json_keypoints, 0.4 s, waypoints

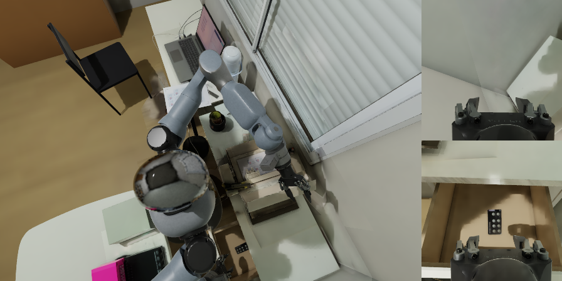R 80 -386 175, 53 1 -85, 2 -100 0, 60. L 421 -193 588, 21 -86 -47, -53 30 -79, 65. Camera 84 -83 1392, 11 29 -95, 93 -36 0
{"right": {"points": [15.9, -387.2, 276.8, 78.9, -346.1, 175.1, 80.3, -425.9, 175.1]}, "left": {"points": [395.6, -89.9, 643.6, 398.6, -180.3, 554.0, 443.8, -205.7, 621.6]}}

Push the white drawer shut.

{"right": {"points": [-86.6, -385.3, 274.3, -11.4, -344.9, 180.9, -11.0, -425.2, 181.0]}, "left": {"points": [395.6, -89.9, 643.7, 398.5, -180.2, 553.8, 444.0, -205.7, 621.7]}}
